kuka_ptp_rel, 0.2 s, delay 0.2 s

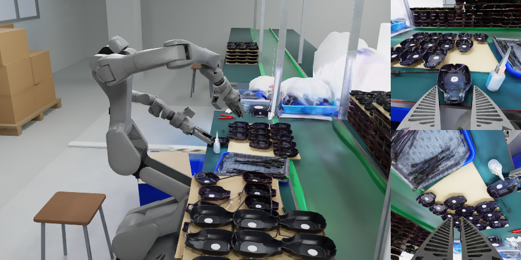R joints 25 -23 -108 -102 -56 37 31, 564 137 220, 45 41 -79, -77 63 -12, 16. L joints 136 38 0 -147 -43 26 41, 399 257 36, 84 7 -55, 8 -100 -1, 76. Camera 530 -1767 829, -10 93 -34, 99 10 0

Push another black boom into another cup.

R: GRIP(18.1)
L: PTP_REL {A1 0.37, A2 0.04, A3 -0.10, A4 0.02, A5 0.06, A6 -0.43, A7 -0.11}
L: GRIP(77.1)
